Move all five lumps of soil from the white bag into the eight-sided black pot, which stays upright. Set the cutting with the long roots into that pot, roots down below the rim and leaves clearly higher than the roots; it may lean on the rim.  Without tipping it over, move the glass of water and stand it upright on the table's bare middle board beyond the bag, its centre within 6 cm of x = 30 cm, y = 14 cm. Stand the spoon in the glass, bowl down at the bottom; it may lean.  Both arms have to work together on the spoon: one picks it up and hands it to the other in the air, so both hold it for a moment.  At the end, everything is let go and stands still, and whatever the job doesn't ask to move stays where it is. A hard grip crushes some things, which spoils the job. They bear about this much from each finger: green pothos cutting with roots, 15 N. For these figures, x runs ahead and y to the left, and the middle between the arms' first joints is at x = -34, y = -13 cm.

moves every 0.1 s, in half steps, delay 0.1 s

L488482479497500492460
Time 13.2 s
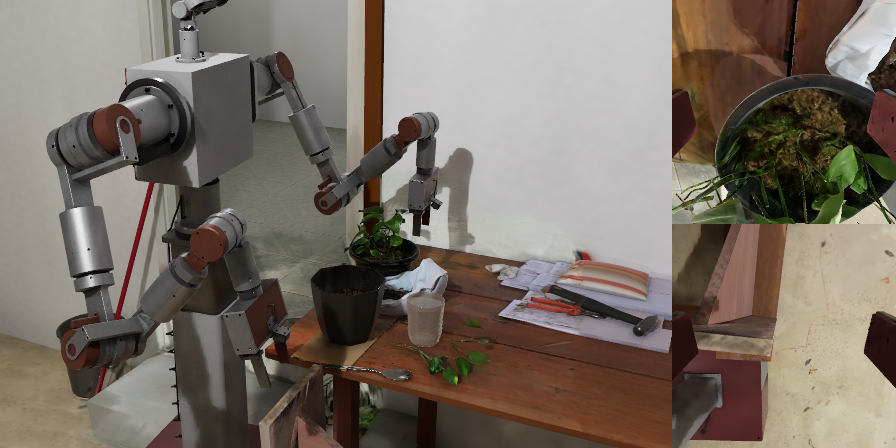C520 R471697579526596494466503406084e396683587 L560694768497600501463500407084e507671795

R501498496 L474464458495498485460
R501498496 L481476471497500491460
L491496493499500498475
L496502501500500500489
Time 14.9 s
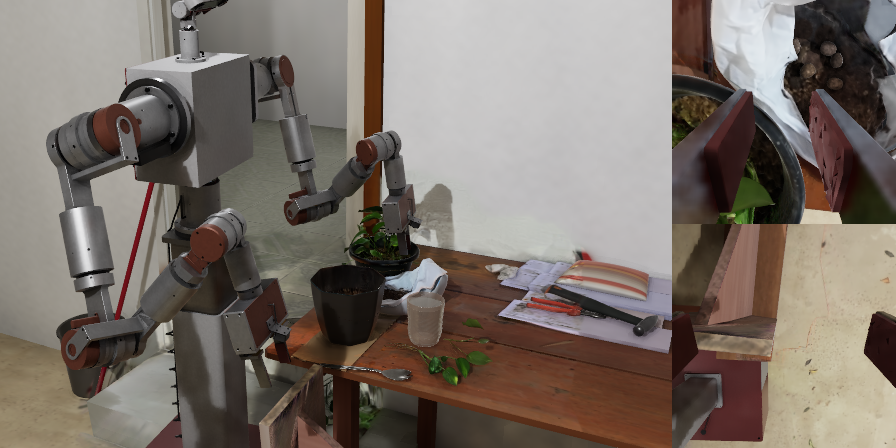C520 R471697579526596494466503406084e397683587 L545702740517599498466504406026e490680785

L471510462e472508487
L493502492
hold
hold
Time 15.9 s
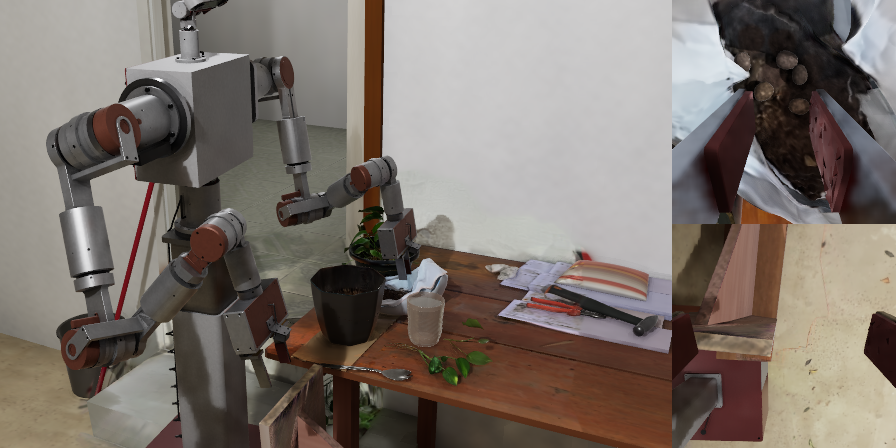C520 R471697579526596494466503406084e397683587 L549717733517599500456507411026e487681785

L547564530507508506500e530488525
L520524514e512496510
L503504503
hold
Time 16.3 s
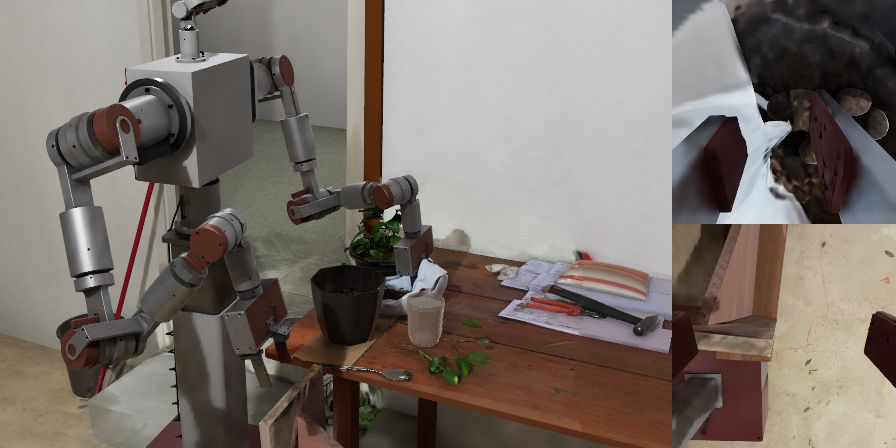C520 R471697579526596494466503406084e397683587 L557728737513599503450509414026e493679790

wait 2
L501502502
hold
L499504503
L499504503
L499504503
L499504503
L499504503
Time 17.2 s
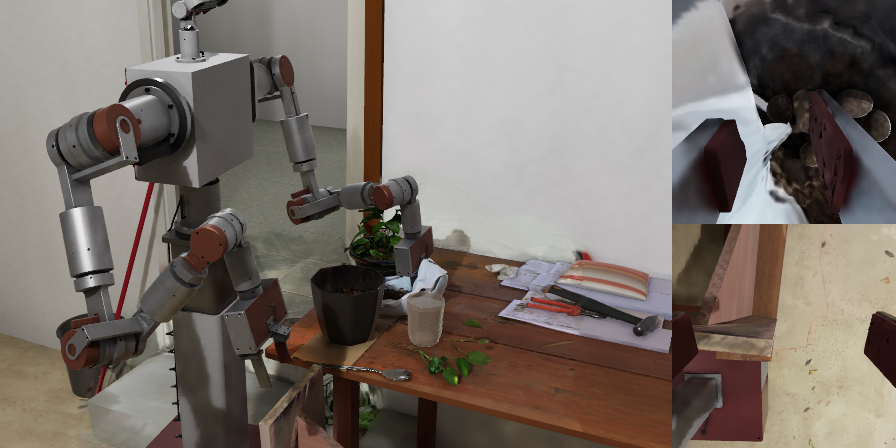C520 R471697579526596494466503406084e397683587 L557728738513599503450509414026e493679790

L501506502
L501506502
L500504500
L500506500
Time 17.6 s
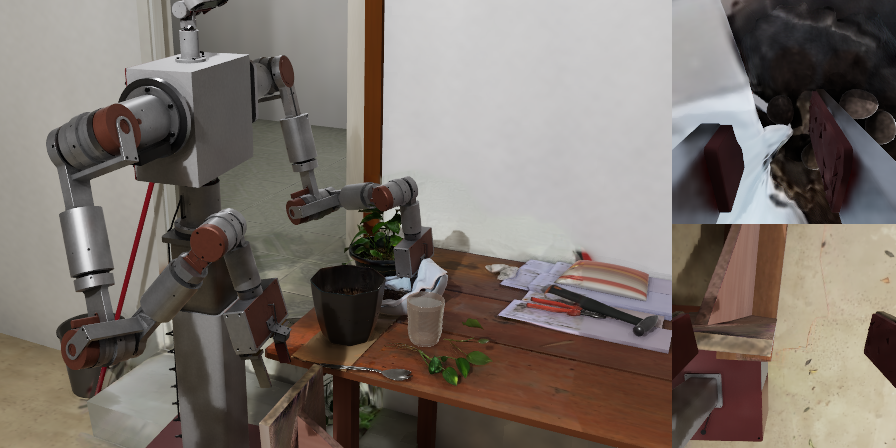C520 R471697579526596494466503406084e397683587 L557729738513599503450509414026e493680791

L503506501
hold
L500504500
L500504500
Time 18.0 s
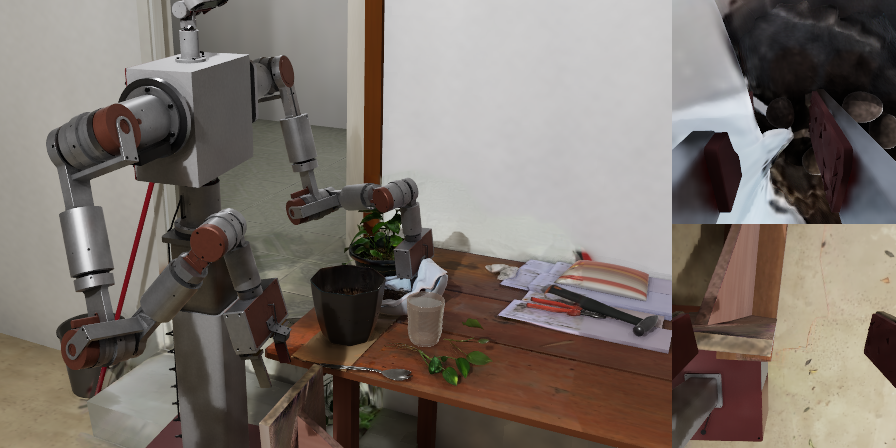C520 R471697579526596494466503406084e397683587 L557730738513599503450509414026e492680791

L501504502
L501506502
L500506500
L500506500
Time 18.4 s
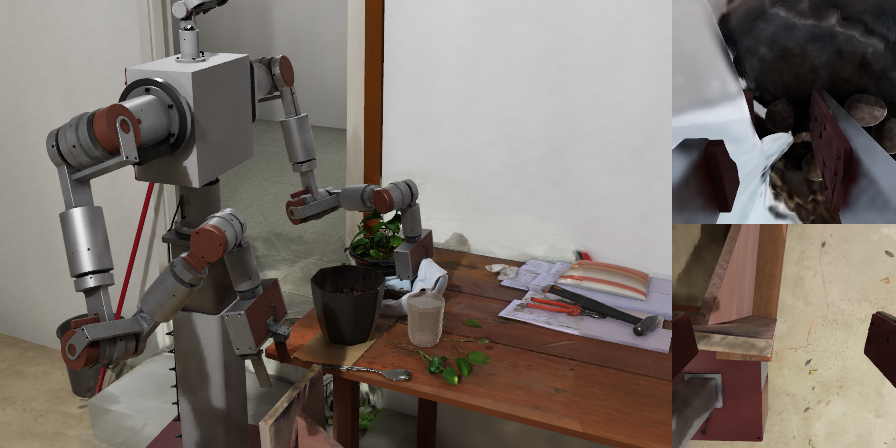C520 R471697579526596494466503406084e397683587 L557731738513599503450509414026e492680791

hold
L501504502
L501504502
L500506500
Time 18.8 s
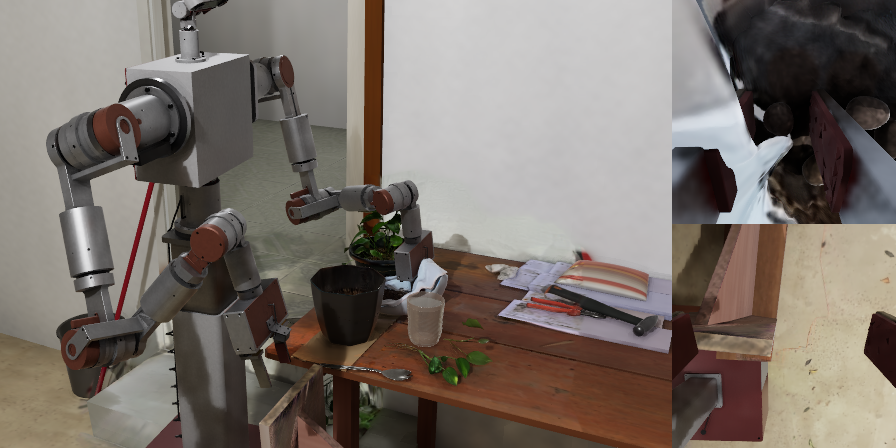C520 R471697579526596494466503406084e397683587 L557732738513599503450509414026e492680791

L500500500
L500500500
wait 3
L500498500
L500498500500500500481
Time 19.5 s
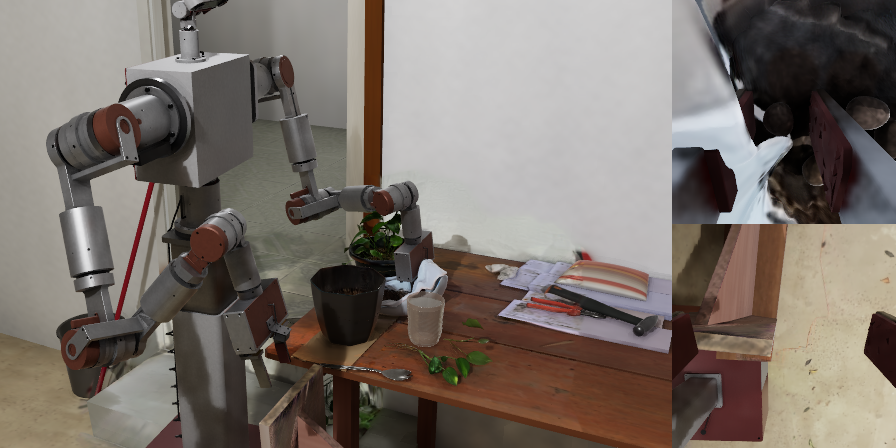C520 R471697579526596494466503406084e397683587 L557732738513599503450509414026e492680791

L500500500500500500481
L500500500500500500494
L500500500500500500495
L500500500500500500495
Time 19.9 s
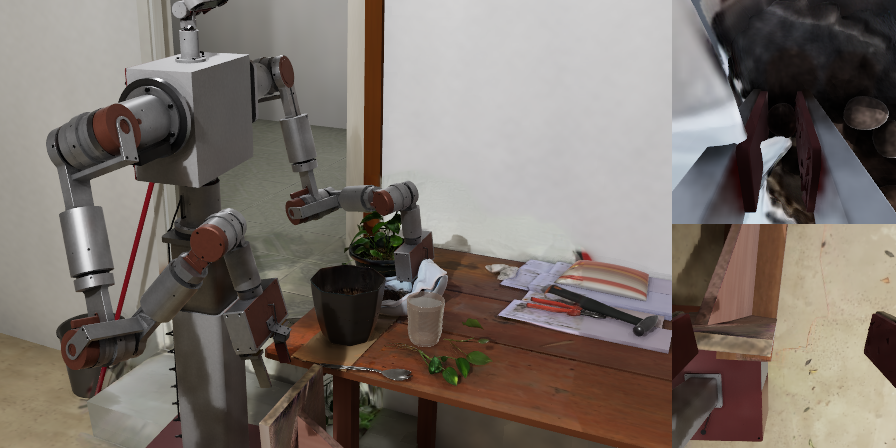C520 R471697579526596494466503406084e397683587 L557732738513599503450509414012e492680791

L500500500500500500495
L486456490500502500490
L472412481501504502490
L452412462499508504490
L437424449498512505490
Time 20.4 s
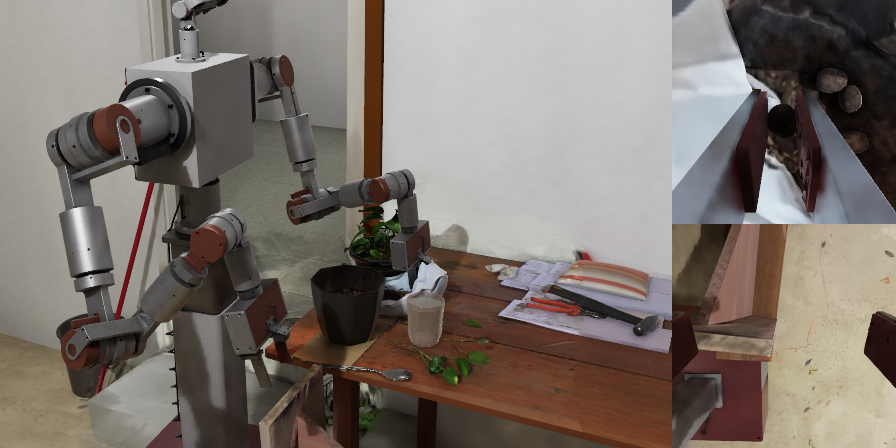C520 R471697579526596494466503406084e397683587 L553721736512599503448509415012e493679788

L430430443498514505490
L430432443498512507490e509486454
L429430441498512507490e514480452
L430430443499514504490
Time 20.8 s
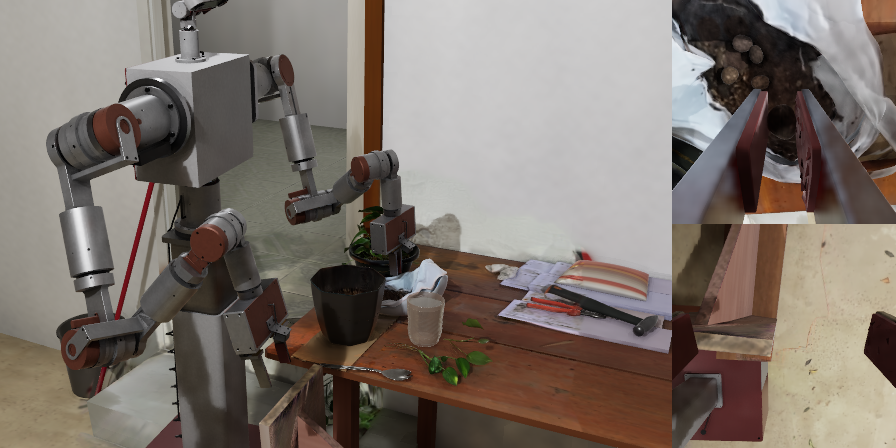C520 R471697579526596494466503406084e397683587 L538707724507600501441505420012e493677777

L429432441499512504490
L427434439499510504490
L427434439499510504490e511470443
L427434439499510504490e517464447
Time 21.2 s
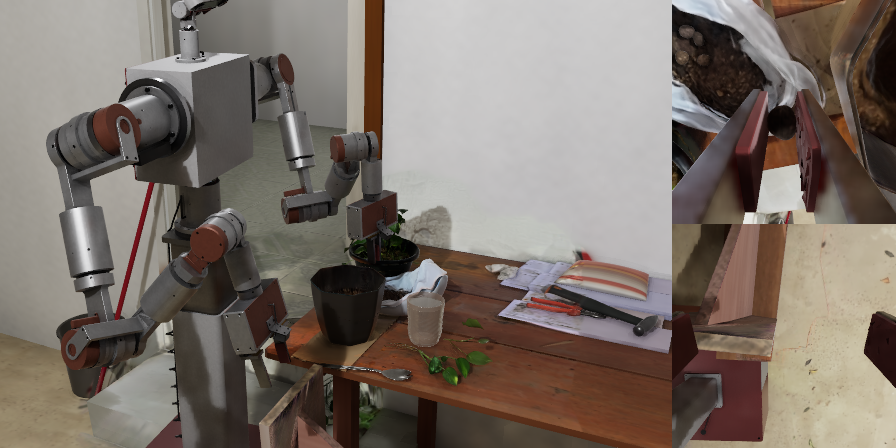C520 R471697579526596494466503406084e397683587 L522693711504600500435503424012e492672763

L429434441499512503490
L426434438497510503490
L457462465499506503490e499476462
L488488490e513490495
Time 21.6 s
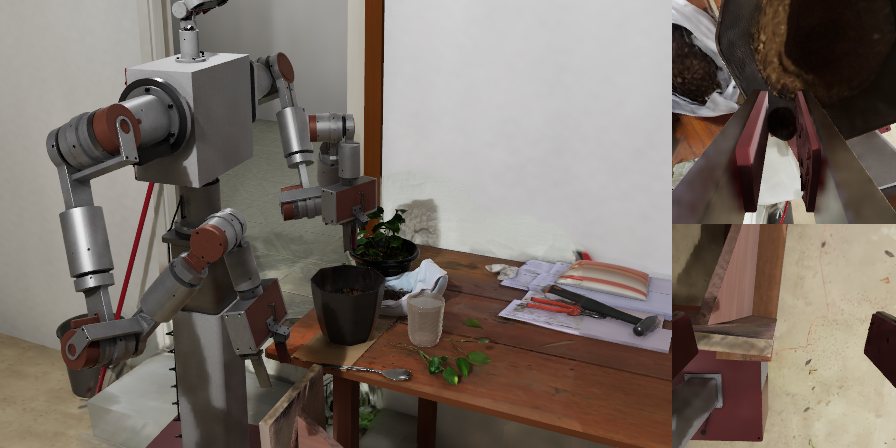C520 R471697579526596494466503406084e397683587 L508680700501600499430500429012e492666751

hold
hold
hold
L498520494e497508510
L493570481e492526531
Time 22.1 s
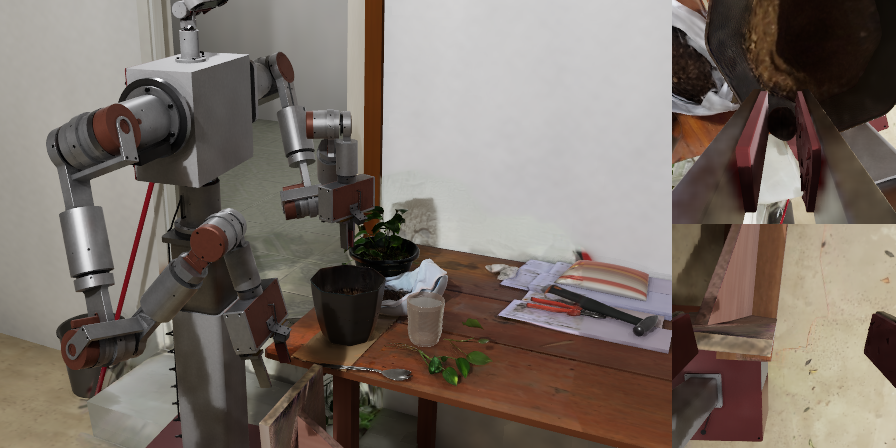C520 R471697579526596494466503406084e397683587 L507679699501600499429500430012e493665751

L485624476500498500490e484542555
L476656481e478550568
L471650491e477544566
L477602500e484528544
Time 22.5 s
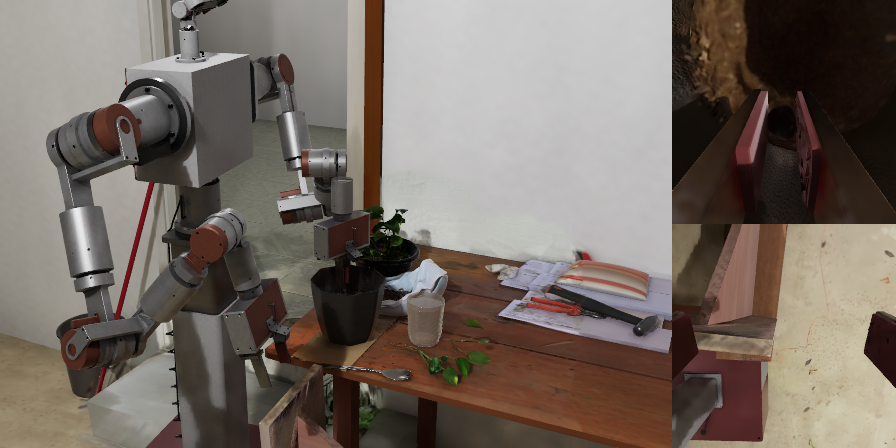C520 R471697579526596494466503406084e397683587 L503705694501600499429500429012e490672761

L489542504e494512519
L498508501
hold
hold
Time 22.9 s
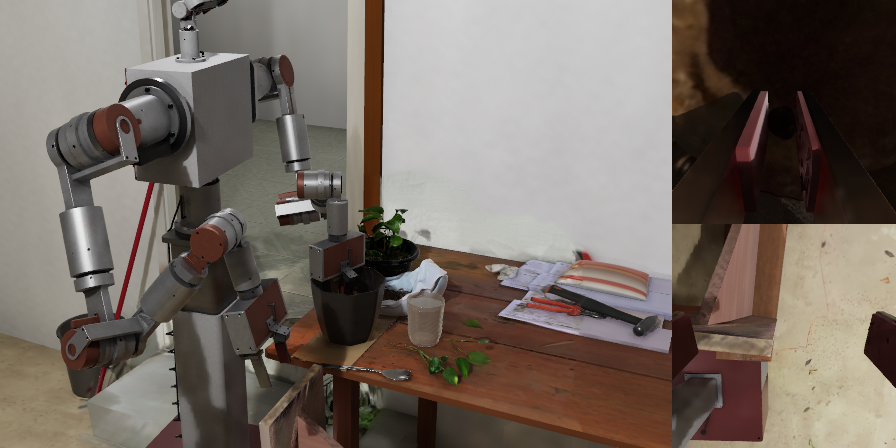C520 R471697579526596494466503406084e397683587 L501714695500600500429500429012e488675766

hold
L500500500500502500514
L500500500500502500513
L500500500500500500506
hold
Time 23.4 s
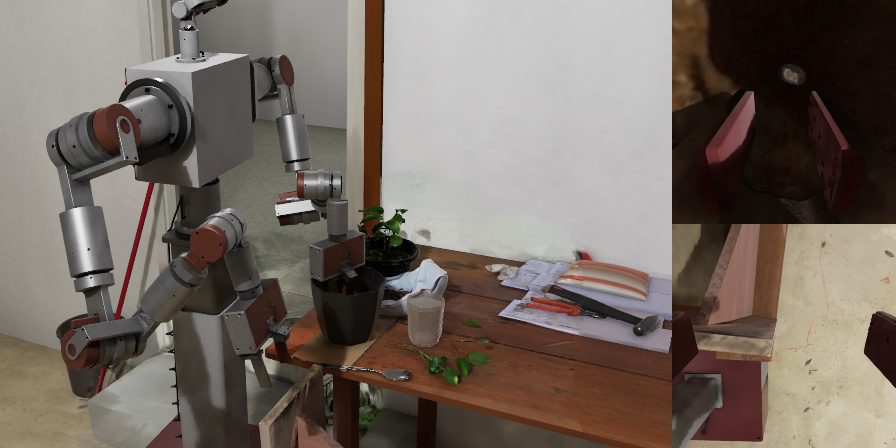C520 R471697579526596494466503406084e397683587 L501714694501600500429500429025e488675766

hold
hold
L503460501
L505418502
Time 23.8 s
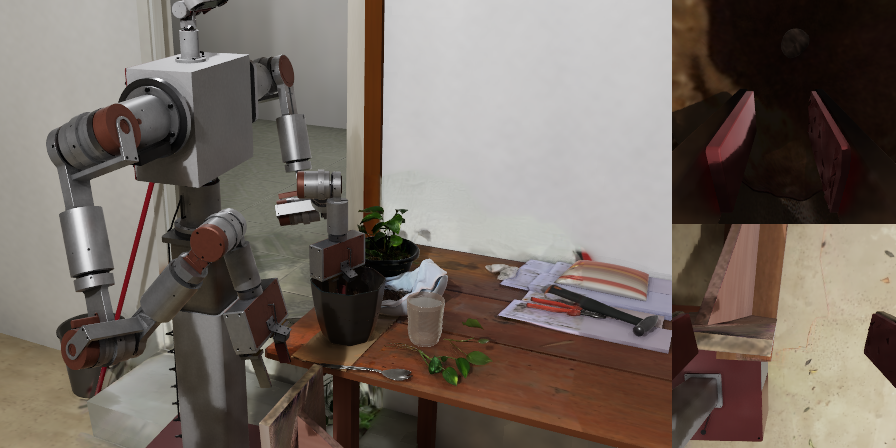C520 R471697579526596494466503406084e397683587 L501713695501600500429501429025e489675765

L510402505
L515404507
L534418524
L552430538e567464509
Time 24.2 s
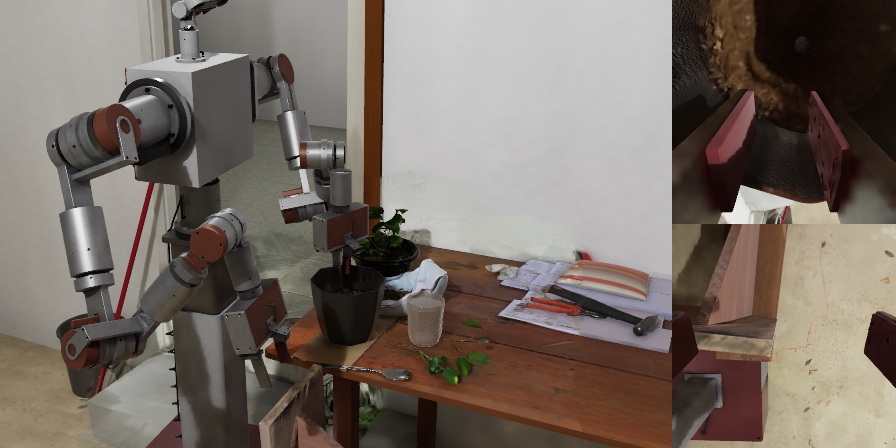C520 R471697579526596494466503406084e397683587 L504694696501600500429500429025e493669759

L561438546e582462526
L565440549
L562442548
L562442548e572456533
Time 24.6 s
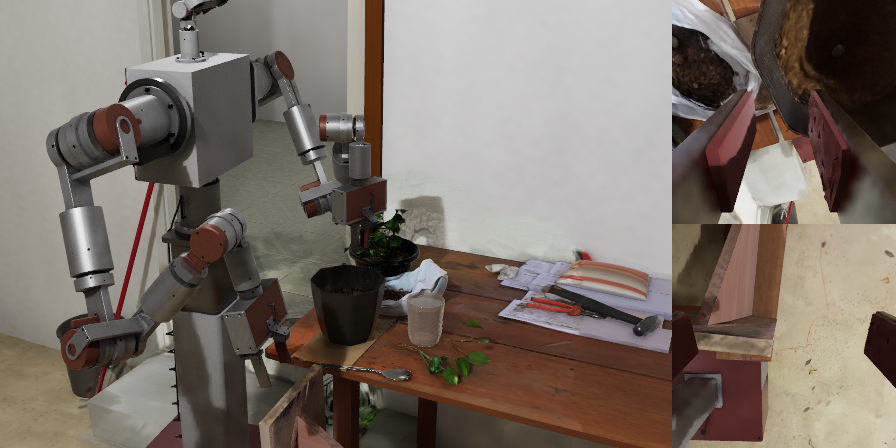C520 R471697579526596494466503406084e397683587 L516681706501600499429500429025e506663762

L537466527e555466529
L514488510
hold
hold
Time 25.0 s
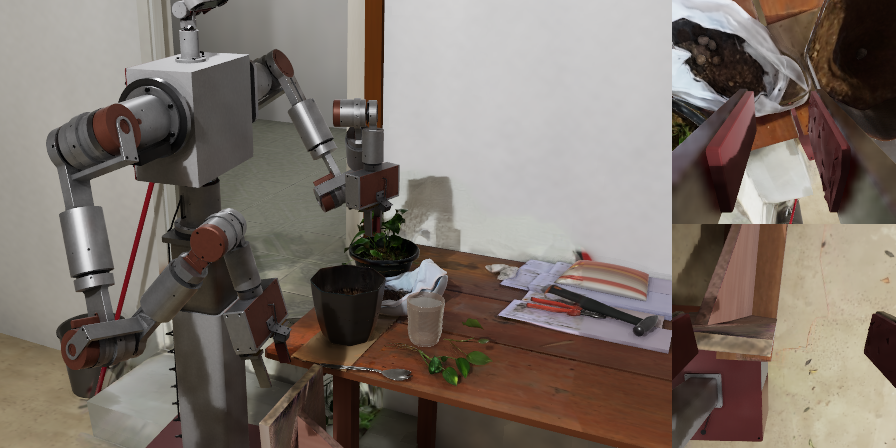C520 R471697579526596494466503406084e397683587 L523675711501600500430501429025e514658766

hold
L506514500501494504500e499504504
L527548505505472507500e497514520
L553590517507444508500e491526539
L573630537512426509500e486536554
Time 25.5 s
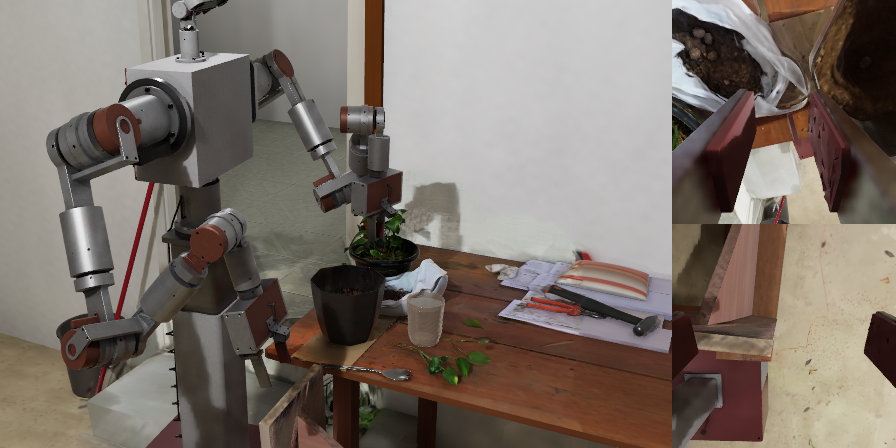C520 R471697579526596494466503406084e397683587 L527682711497600501440499420025e513660769

L584656561517418506500e482538562
L583666587520418503500e481536564
L571658602522426501500e480532561
L553628598520444497500e484524549
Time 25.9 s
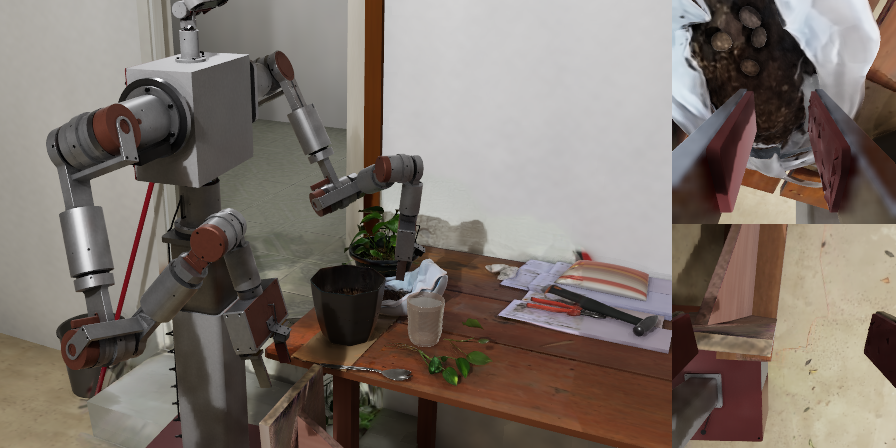C520 R471697579526596494466503406084e397683587 L544714725490599510496509401025e510667781

L528578566514468497500e490514531
L510530528504488501500e496506512
L502506506
hold
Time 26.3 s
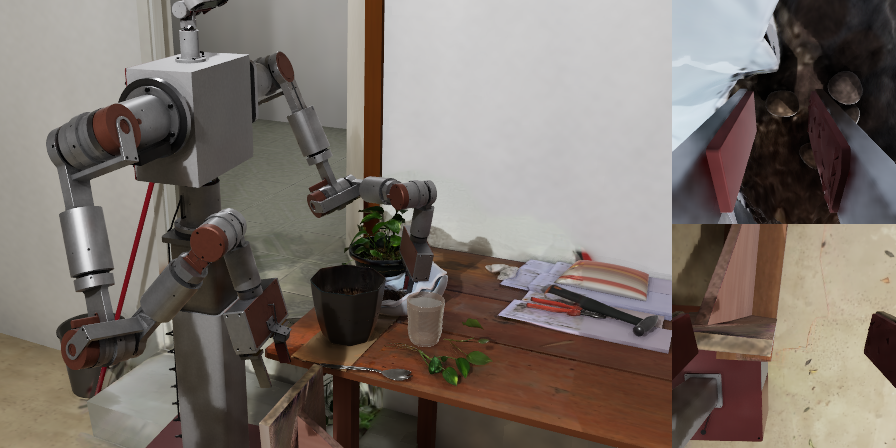C520 R471697579526596494466503406084e397683587 L549728736489598515517517403025e508670787

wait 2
L500502500
L501504502
L499504503
L499504503
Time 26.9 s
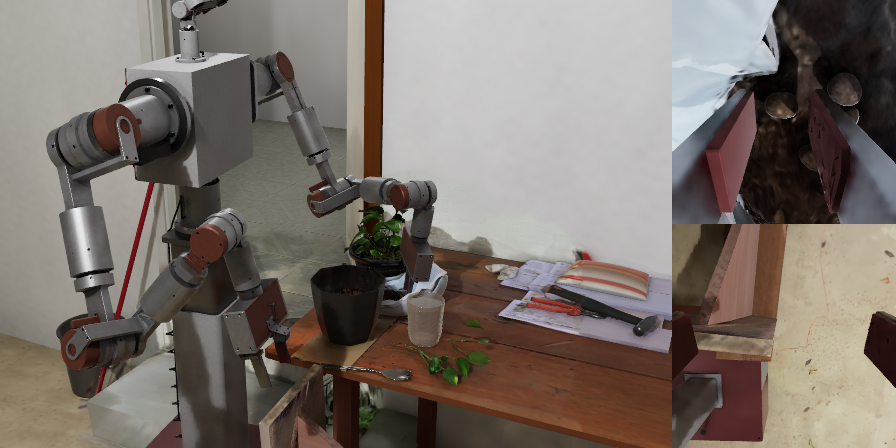C520 R471697579526596494466503406084e397683587 L549728736488598515517517403025e508670787

L501504504
L501504504
L501504502
L498506501
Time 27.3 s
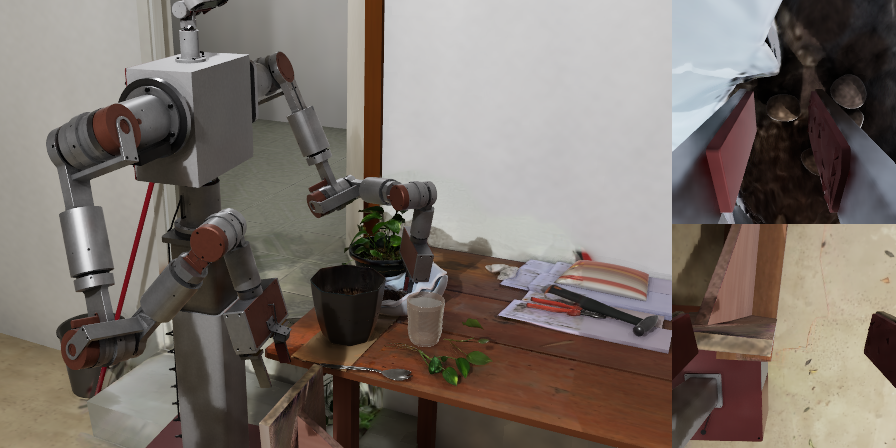C520 R471697579526596494466503406084e397683587 L549729737489598515517517403025e508670787

L499506503
L501506502502500499500
L501504502
L500504500
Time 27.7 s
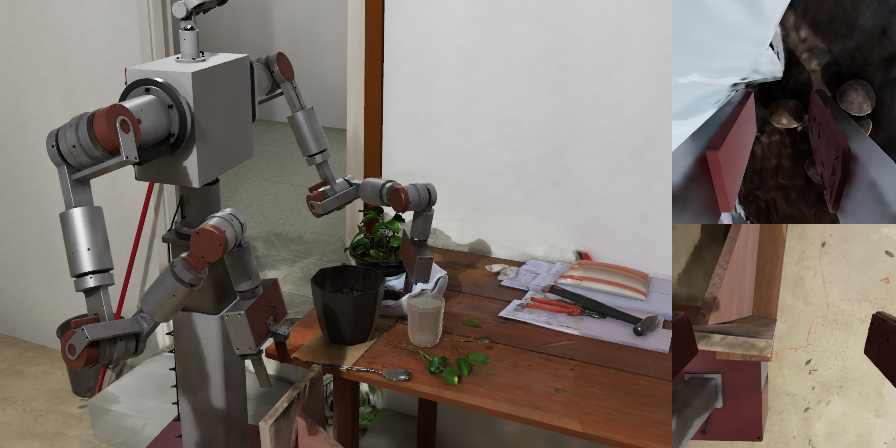C520 R471697579526596494466503406084e397683587 L549730737489598515517517403025e508670787

L500504500
L500504500
L499504503
L499506503
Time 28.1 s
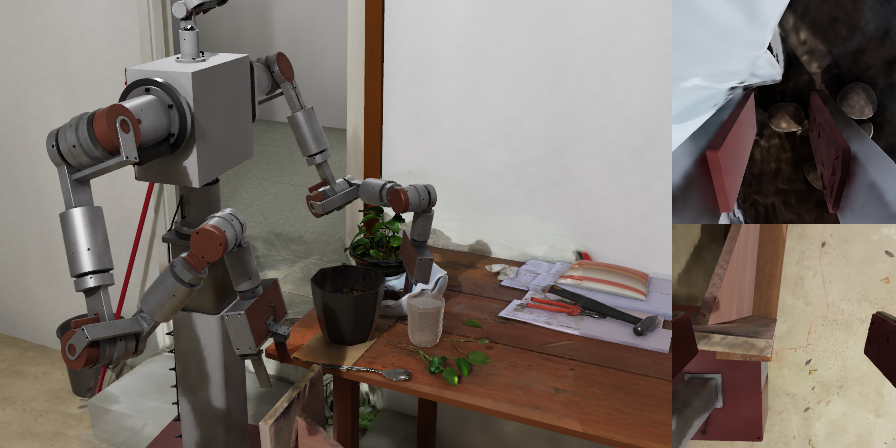C520 R471697579526596494466503406084e397683587 L549730737489598515517517403025e507670787

L500506500
L500500500
L500500500
L500500500
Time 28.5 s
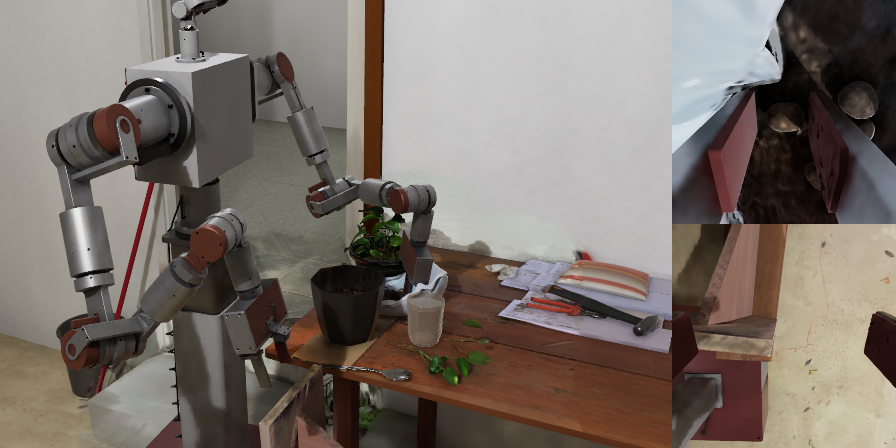C520 R471697579526596494466503406084e397683587 L549731737489598515516517403024e507670787

L500498500
L500496500
hold
L500500500500500500483
L500500500500500500483
L500500500500500500492
L498500501500500500491
